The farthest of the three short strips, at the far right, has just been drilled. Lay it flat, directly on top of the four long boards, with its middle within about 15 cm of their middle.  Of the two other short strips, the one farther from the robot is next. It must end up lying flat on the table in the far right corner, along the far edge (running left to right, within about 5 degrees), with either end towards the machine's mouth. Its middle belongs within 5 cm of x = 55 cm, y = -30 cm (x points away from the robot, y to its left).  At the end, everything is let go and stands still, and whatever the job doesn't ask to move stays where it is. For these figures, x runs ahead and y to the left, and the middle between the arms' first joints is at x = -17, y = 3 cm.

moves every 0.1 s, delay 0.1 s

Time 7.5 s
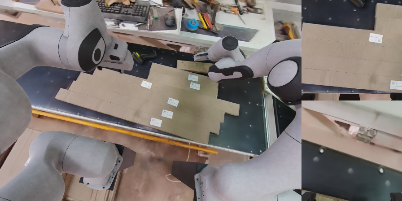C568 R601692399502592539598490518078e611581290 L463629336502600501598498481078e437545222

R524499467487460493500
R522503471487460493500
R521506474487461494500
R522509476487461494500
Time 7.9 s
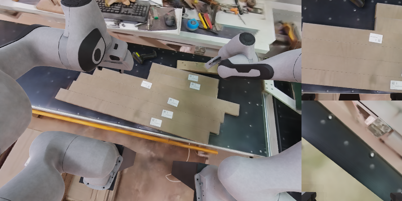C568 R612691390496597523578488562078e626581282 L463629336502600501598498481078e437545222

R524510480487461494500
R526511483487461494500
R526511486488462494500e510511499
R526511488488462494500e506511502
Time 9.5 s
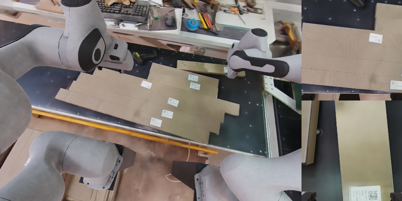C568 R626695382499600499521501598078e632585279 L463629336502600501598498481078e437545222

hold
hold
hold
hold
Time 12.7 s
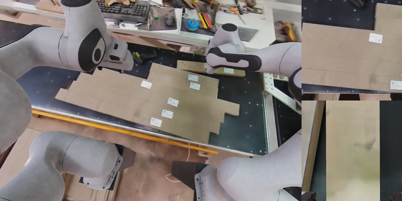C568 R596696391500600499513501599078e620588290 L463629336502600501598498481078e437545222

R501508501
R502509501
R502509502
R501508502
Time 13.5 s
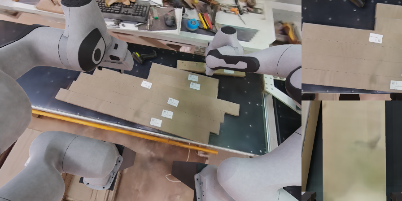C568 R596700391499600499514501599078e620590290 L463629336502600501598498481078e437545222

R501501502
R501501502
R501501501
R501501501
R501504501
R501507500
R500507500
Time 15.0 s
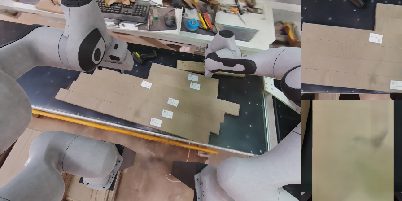C568 R596705391500600499512501599078e620593292 L463629336502600501598498481078e437545222

hold
hold
R500499500500500500460
R500499499500500500460
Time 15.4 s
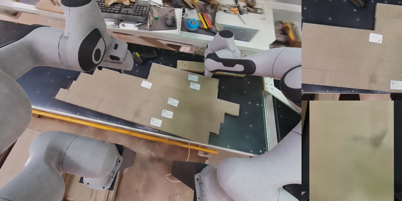C568 R596705391500600500513500599068e620593292 L463629336502600501598498481078e437545222

R500500500500500500460
R500500500500500500460
R500500500500500500460
hold
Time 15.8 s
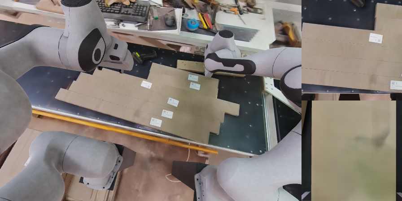C568 R596705391500600500513500599069e620593292 L463629336502600501598498481078e437545222

R500492500
R500484500
R497469498
R494454496
R474453481500502500490
R455457464498503499490
R437468446497503499490
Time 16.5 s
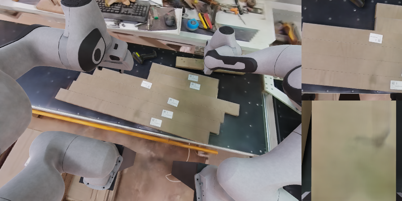C568 R590698392499600502514498599069e619589291 L463629336502600501598498481078e437545222

R427477437497503499490
R425482435498503498490e468449484
R428484436499504498490e464451485
R431484437499504497490
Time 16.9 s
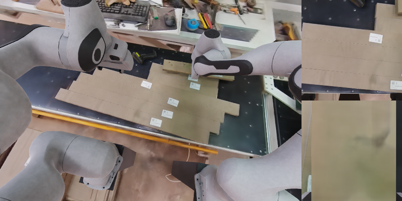C568 R565695377497600500518500598069e612580289 L463629336502600501598498481078e437545222

R434483439499504497490
R436483440499505496490
R436483442500505497490
R436483443500505497490
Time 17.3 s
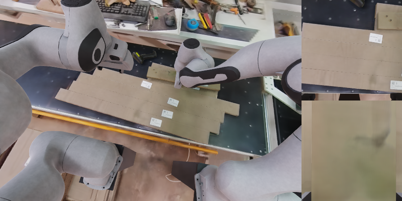C568 R538694360498600500522501597069e600573289 L463629336502600501598498481078e437545222

R435483443500505497490
R436484444500505497490
R436484445500504497490
R438486447501504497490e456479486
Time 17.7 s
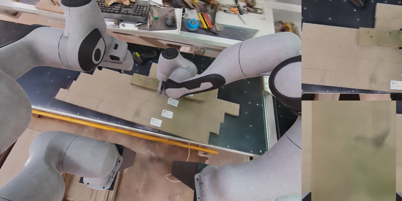C568 R514692345498600499527501596069e588570289 L463629336502600501598498481078e437545222

R440489450501504498490e456482486
R460501463501504498490
R479513475500503498490
R499515489500502498490
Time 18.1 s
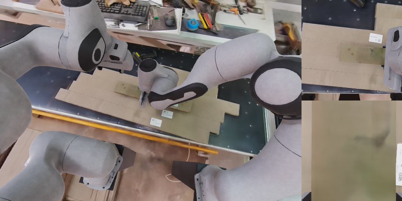C568 R498694334499600499529501596069e579570290 L463629336502600501598498481078e437545222

R508513499
R509509502
R507506502
R504505501
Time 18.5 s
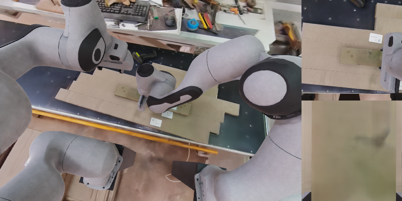C568 R499698334500600499530501596069e576571290 L463629336502600501598498481078e437545222

R502504500
hold
hold
R500498501
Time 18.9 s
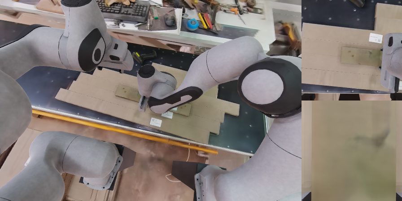C568 R500700333500600499530501596069e576572291 L463629336502600501598498481078e437545222

R500497501
R500497501501501499514
R501498501501501499510
R501498500501500499510
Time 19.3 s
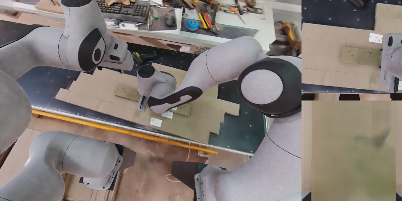C568 R499699334499600500530501595074e576572291 L463629336502600501598498481078e437545222

R502498500500500499506
R503499498
R504500498
R504500498
R504500498
R504500498
R503499498
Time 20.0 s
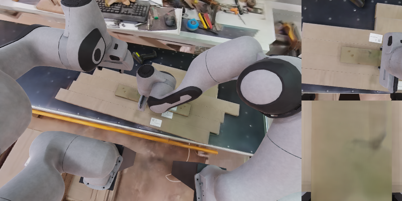C568 R499699334500600500530500595076e576572291 L463629336502600501598498481078e437545222

R502499498
R502499497
R501499497
R501500498
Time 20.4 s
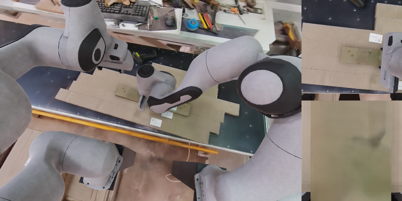C568 R500699334501600500530500595076e576571291 L463629336502600501598498481078e437545222

hold
hold
hold
R500492500
R500485500
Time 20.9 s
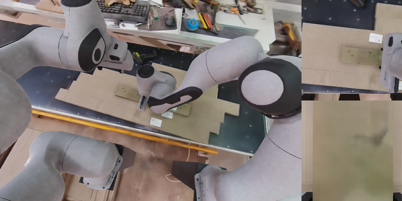C568 R500699334501600500531500595076e576570290 L463629336502600501598498481078e437545222

R505467500500502500500
R511451500500503500500
R538456501500510500500
R565468503500517500500
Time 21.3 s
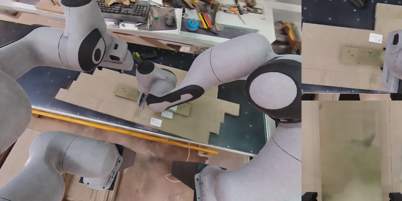C568 R503688335501600500539500592076e580564284 L463629336502600501598498481078e437545222

R586485503500523500500 L502505505501500500494
R593495503500527501500 L504510509503501499494
R591499502501529503500 L511525523507502499485
R587499502501530503500e519478469 L517540534510503498488
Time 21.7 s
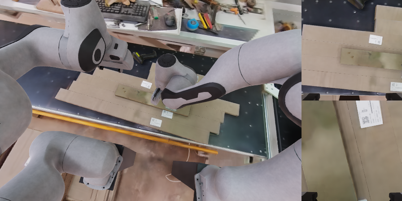C568 R532686336502600498562500578076e588555275 L464630339504600508598498481056e438543226

R584498503502531502500e515481471 L524556546513505498474
R583496504502530501500 L529566553514506498489
R582495505503530501500 L531571555513506498475
R582496505503530501500 L532573556512506498492
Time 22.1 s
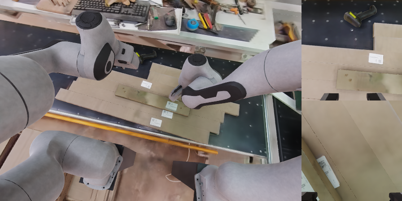C568 R560686337501600498584500555076e594551268 L472646353507596525597499476021e443540245

R583500506502530501500 L532571554510506498482
R582503506502530501500 L533568554509505498500
R581507507502530502500 L534564553507505499492
R580509508502530502500 L534562551505504499500
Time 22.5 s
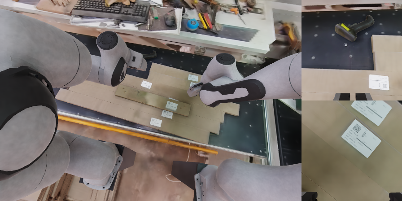C568 R588687337502600498597499526076e599550263 L480664367511593535596500471006e451541273

R580512509502530502500 L534560547503502499500
R580513512502530502500 L534558545
R575515515503528502500e528516511 L533556541
R570518518502527503500e529520515 L533554539
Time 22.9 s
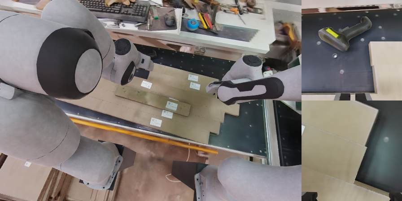C568 R611687336503600498600497498076e605550262 L489678376512593536595499470005e459548292

R552519518502520504500 L527544533
R535519517502515503500 L520536527
R516517516501508503500 L512523519
R504514514501504503500 L506512512
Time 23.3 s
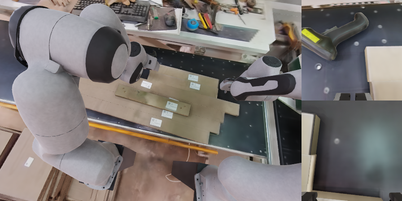C568 R626690337502600498598497480076e609552263 L496689383512593535595500469005e466557303

R499512513501502503500 L503505508
R498510512501501503500 L502502505
R498510511 L502502504
R498510511 L502503503
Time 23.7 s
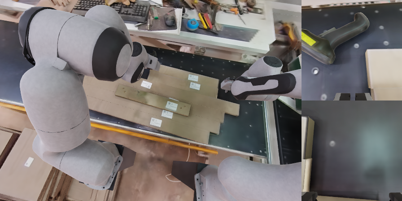C568 R626690338502600499598498479076e610554264 L496689385512593536595500469005e467559305

R498510510 L502503502
R498508508 L502503502
R499505505 L501503501
R500501502 L500503501
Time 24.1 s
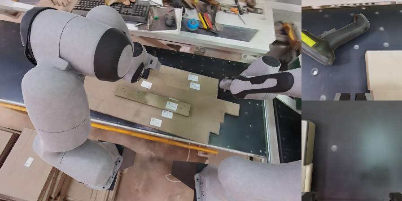C568 R626693341500600499598500479076e612556266 L496690385512592537595500470005e467559305

R501498499 L500502501
R501497498
R501497498
R500497497
